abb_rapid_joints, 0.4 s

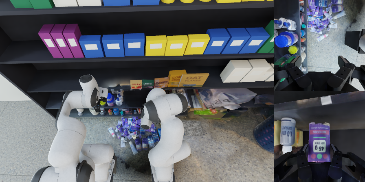R joints 16 17 2 -153 -146 118 -52, 508 -175 88, 91 -23 -34, 24 97 0, 47. L joints 1 -42 0 -153 -1 112 44, 334 231 319, 2 -2 -100, -100 -3 -2, 85. Camera -165 -40 1250, 56 0 -83, -1 -100 0
T_ROB_R: MoveAbsJ [16.2,16.8,1.6,-153.2,-145.6,118.0,-51.6], vmax, fine, tool0;
T_ROB_R: g_MoveTo 47.4;
T_ROB_L: MoveAbsJ [0.9,-41.6,0.0,-152.7,-1.0,112.4,44.3], vmax, fine, tool0;
T_ROB_L: g_MoveTo 85.0;

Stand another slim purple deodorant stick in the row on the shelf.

T_ROB_R: MoveAbsJ [16.7,22.4,-3.0,-144.8,-149.5,121.9,-51.2], vmax, fine, tool0;
T_ROB_R: g_MoveTo 7.5;
